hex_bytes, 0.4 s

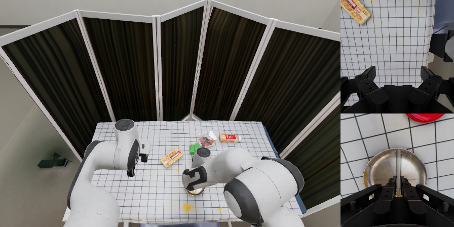R 181 1085 422, 0 100 -6, 98 -2 -22, 8. L -165 820 395, -3 100 -1, -3 -1 -100, 85. Camera 1123, 1 74 68, 100 -2 0

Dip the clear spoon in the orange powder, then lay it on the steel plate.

8027FD804800800800FFF800800800800800800001
